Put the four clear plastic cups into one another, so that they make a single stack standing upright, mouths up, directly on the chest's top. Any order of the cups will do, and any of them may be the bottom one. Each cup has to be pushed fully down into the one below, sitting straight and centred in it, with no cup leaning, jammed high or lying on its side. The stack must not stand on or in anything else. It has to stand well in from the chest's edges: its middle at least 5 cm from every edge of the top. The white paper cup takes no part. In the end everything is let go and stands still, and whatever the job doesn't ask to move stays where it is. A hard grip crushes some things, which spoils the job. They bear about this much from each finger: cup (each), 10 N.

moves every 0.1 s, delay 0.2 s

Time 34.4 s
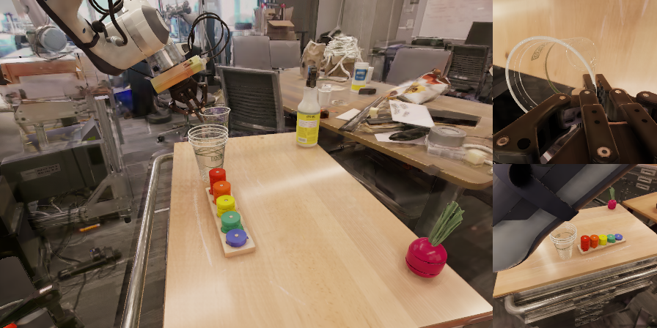C528 R467567455544589513415545474008e425470335

hold
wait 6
R503500502501499498500
R505499503502499495500
R506497503503500492500
R506497502503500490500
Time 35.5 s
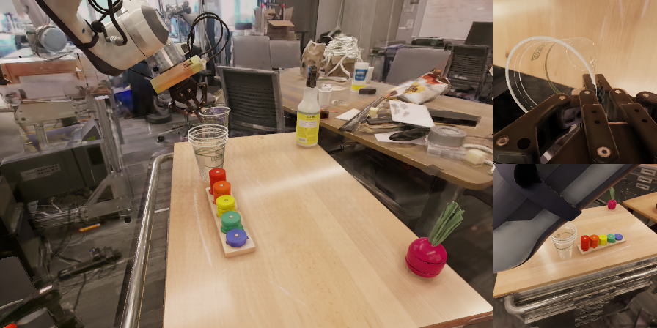C528 R468566456545588514416547473008e424470335

R505495501503500490500
R506492500503500490500
R506485499503501492500
R507479498502501495500
R506466494500501501500
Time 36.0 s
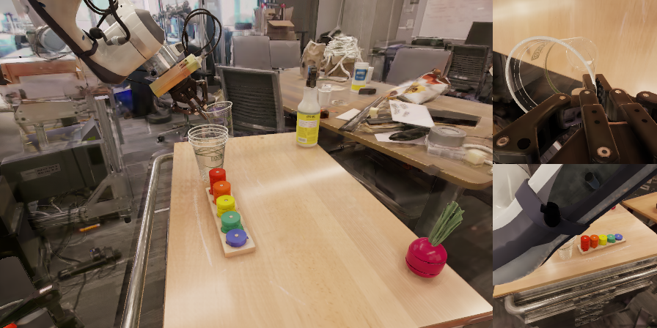C528 R470564458556581518423559475008e422469335

R505455491498500506500
R503446478496506511500
R499443465495512514500
R495440451495518516500
R491439442495522516500
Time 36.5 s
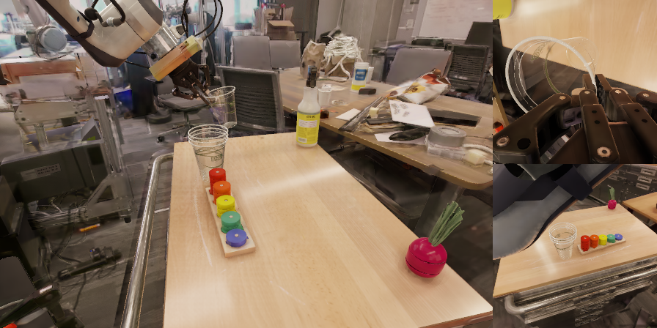C528 R473549455554583515420556481008e421463331

R488448429496526516500
R486457420497530515500
R485476413498532512500
R484491410499533509500
R485503420499529507500
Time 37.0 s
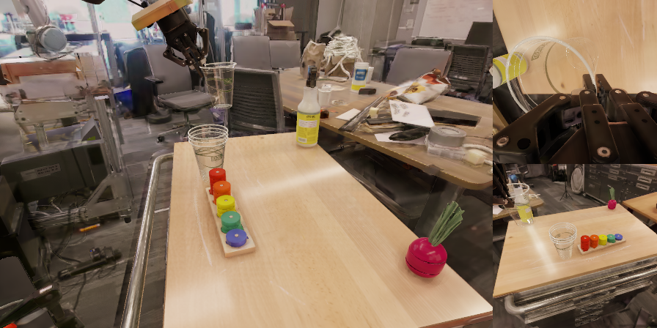C528 R473528434543590497410544510008e420452319

R485509431499524506500
R487509452499516505500
R488506469499509504500
R489504482499504504500
R490502488499502504500
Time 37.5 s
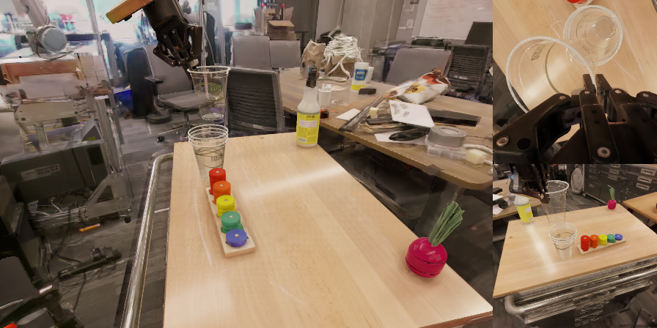C528 R471529413539591487416541534008e418444308

R491502492499502504500
R491501493499501504500
R493500494499501504500
R495499495
R498499497
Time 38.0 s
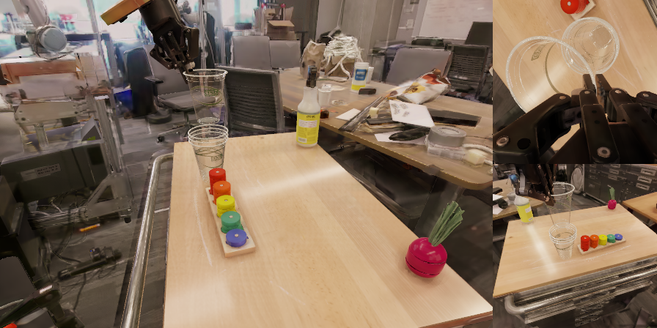C528 R469530411537592486415539536008e417443307

hold
hold
hold
hold
hold
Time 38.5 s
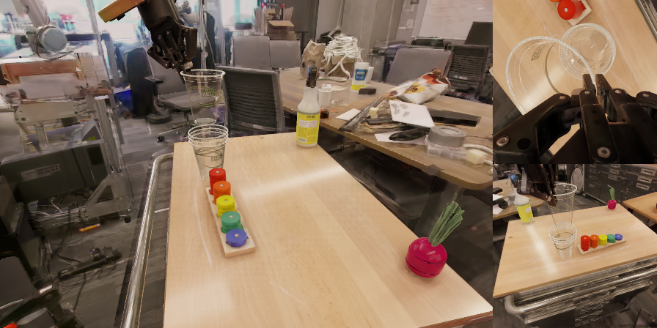C528 R469529410535592485415538536008e417443306

hold
R501508501
R501515501500500499500
R502528501
R503538503500500497500
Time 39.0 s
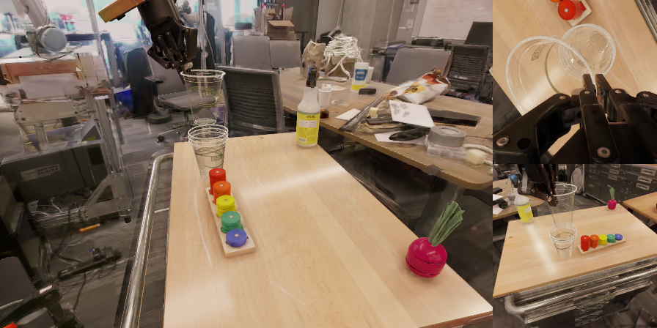C528 R469530410535592484415538535008e418443306

R504546505501500497500
R506549506502501497500
R507543507502501496500
R508537507502501496500
R508526507502501495500
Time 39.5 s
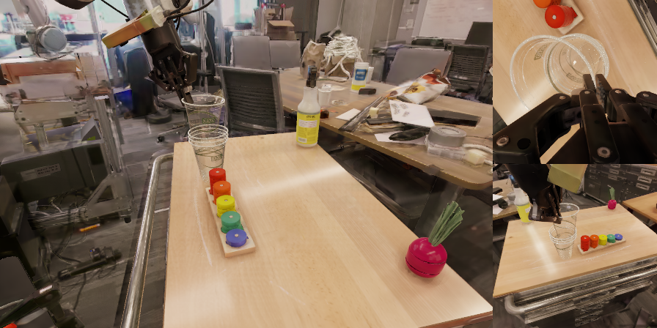C528 R467545409533593483414537534008e419445309

R508519507502500495500
R508512507502500495500
R508509507503500496500
R507505507503501496519
R507504507502501496519
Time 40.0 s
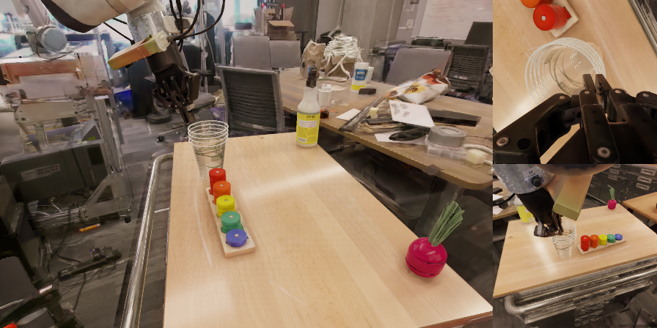C528 R467552409533593483414538534008e420446311

R507503506502501496517
R506503506502500496507
R506503506502500496500
R505503506502500496500
R504503504501500497500
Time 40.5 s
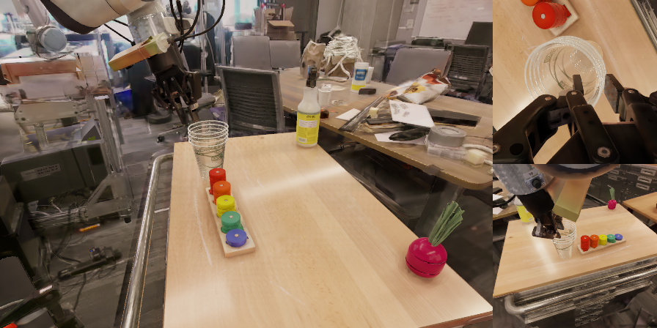C528 R468552410535592484414538535027e420446312

R502502502
hold
hold
R499498500
hold
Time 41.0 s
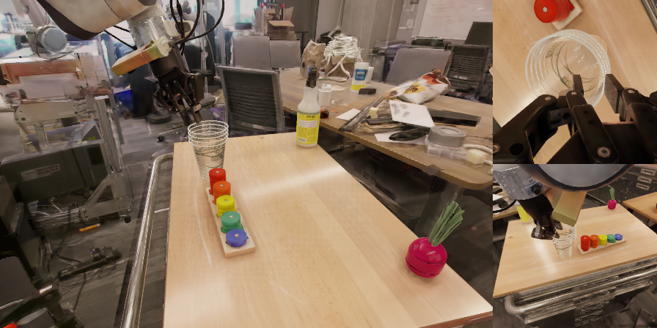C528 R469553411537592484415540535027e420447312

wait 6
R499490500
R498482501
R497467501500500500540
R496455500499500501540
R496454498498500501540
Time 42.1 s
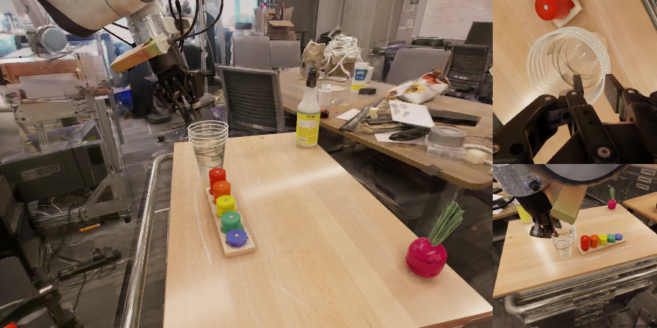C528 R469550411538591486416540536030e419446311

R495457498498500502540
R494474497498500503537
R493488498498499504528
R493499498497499504518
R492503498497499505509
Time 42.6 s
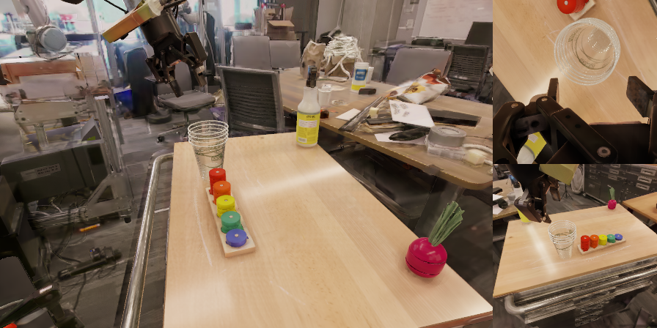C528 R470535411541590487417543537078e417444307

R492503498497499505500
R493503499497499505500
R495502500498500504500
R497501501
R500502502
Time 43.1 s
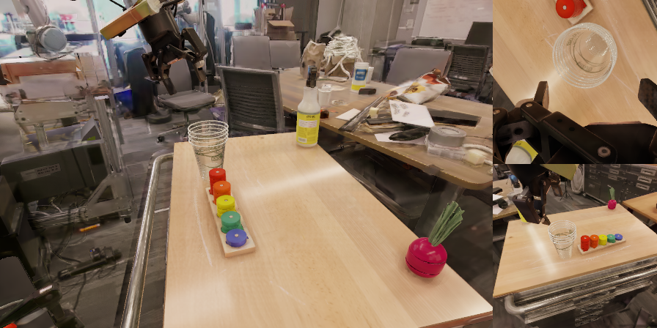C528 R468535410538591485416541535087e417443307

R501502502
R502502502
R502501501
hold
hold
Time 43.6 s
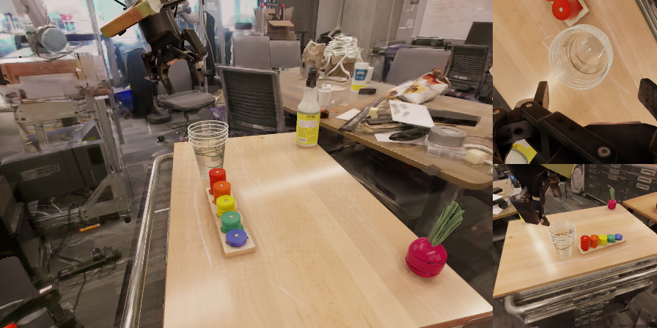C528 R468536411536592484415540535087e418444308

hold
hold
hold
hold
hold
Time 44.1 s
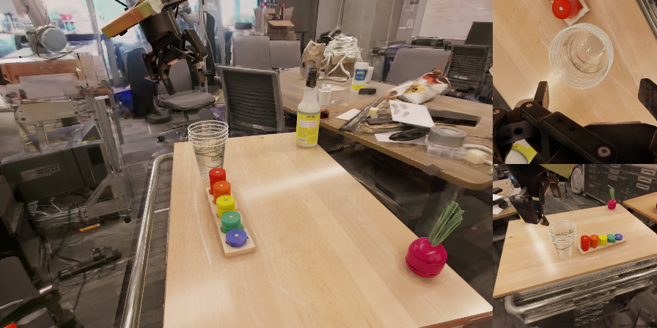C528 R468536411536592484415540535087e418444308

hold
hold
hold
hold
hold
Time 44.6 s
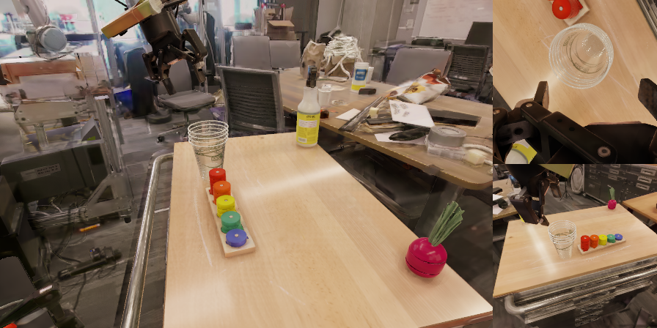C528 R468536411536592484415540535087e418444308

hold
hold
hold
hold
hold
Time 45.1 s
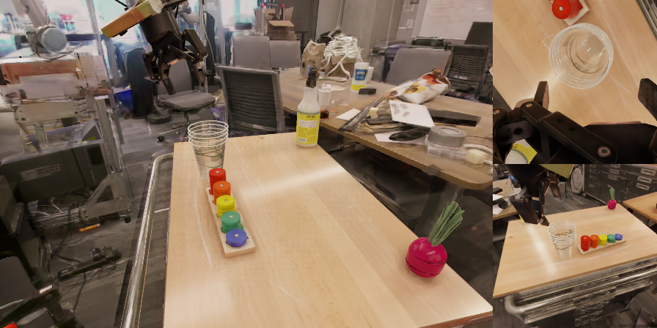C528 R468536411536592484415540535087e418444308

done
